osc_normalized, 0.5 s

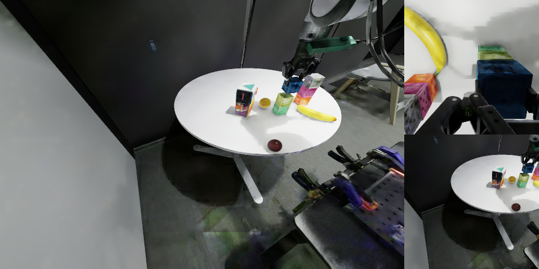R 569 -94 170, 0 -3 -100, 40 92 -2, 49. Camera 222 510 455, 65 -25 -71, -43 -90 -8

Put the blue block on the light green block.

[0.016, -0.012, -0.049, -0.001, 0.000, -0.013, 0.81]
